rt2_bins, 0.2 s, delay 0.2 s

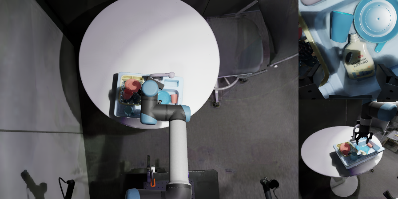R 610 78 163, -4 1 -100, -50 -87 1, 68. Camera 413 88 1475, 15 -1 -99, -5 -100 0

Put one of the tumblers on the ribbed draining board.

0 135 122 119 140 109 116 51
